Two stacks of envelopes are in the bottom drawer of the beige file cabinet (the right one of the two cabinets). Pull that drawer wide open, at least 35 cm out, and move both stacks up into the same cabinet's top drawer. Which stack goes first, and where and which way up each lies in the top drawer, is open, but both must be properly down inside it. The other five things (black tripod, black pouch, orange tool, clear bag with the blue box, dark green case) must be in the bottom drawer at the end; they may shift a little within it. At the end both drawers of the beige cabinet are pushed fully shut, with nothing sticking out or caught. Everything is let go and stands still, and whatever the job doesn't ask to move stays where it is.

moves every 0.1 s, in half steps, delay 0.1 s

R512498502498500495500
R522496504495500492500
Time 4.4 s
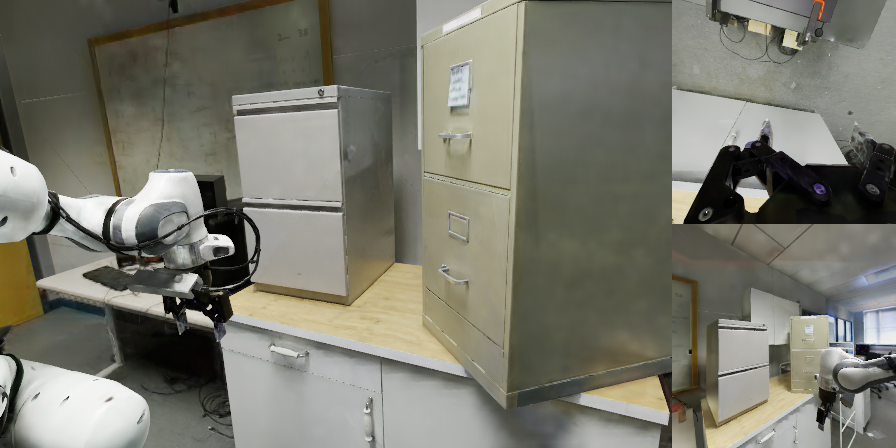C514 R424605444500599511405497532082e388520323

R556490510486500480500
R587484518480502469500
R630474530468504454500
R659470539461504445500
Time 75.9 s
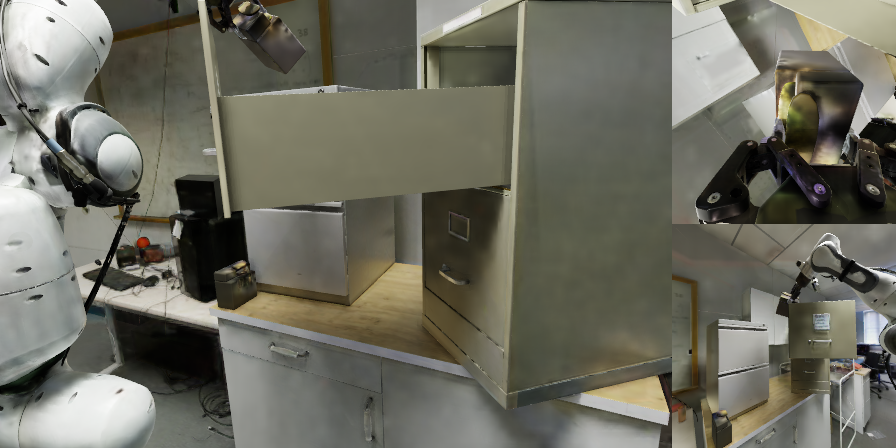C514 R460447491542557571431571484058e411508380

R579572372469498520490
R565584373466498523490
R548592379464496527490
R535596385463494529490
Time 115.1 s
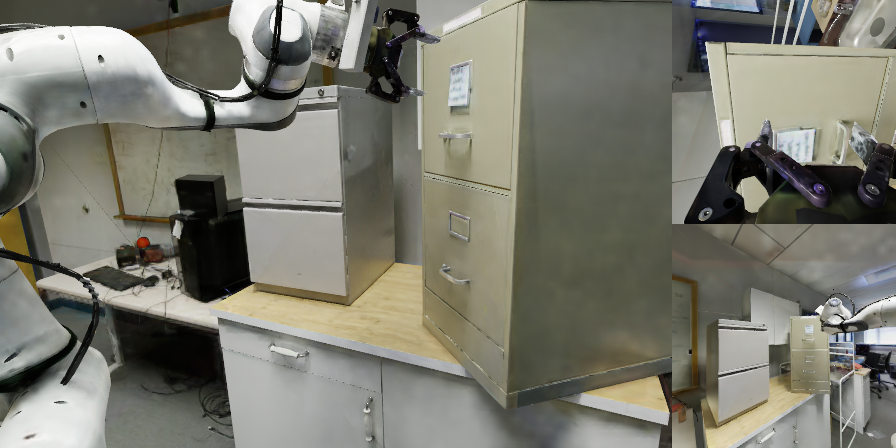C514 R546480445593528523473596494082e401506364

hold
hold
hold
hold
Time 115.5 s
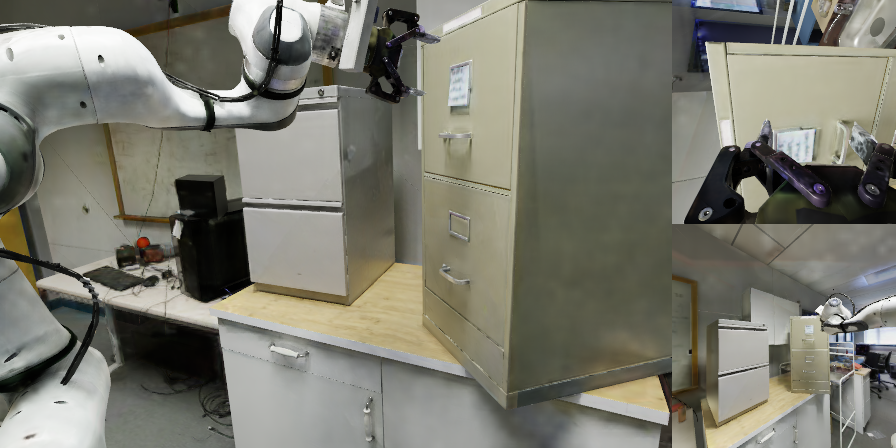C514 R546480445593528523473596494082e401506364

hold
hold
hold
hold
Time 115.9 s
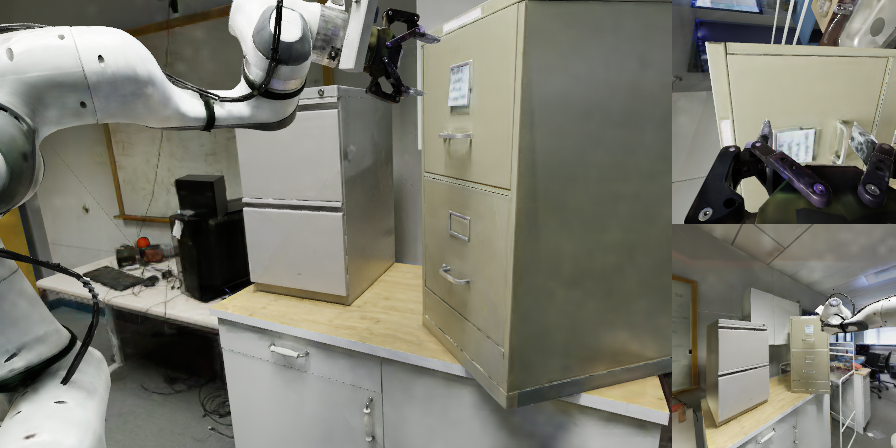C514 R546480445593528523473596494082e401506364

done
